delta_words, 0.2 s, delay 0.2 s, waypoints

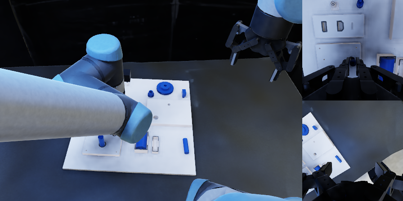R 243 408 458, 1 100 0, 81 -1 -58, 85. L -93 653 476, 0 100 0, 100 0 -5, 11. Camera 717, 2 75 66, 100 -2 0

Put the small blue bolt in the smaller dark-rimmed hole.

L left 5 down 7 near 5 ccw 1 close 11
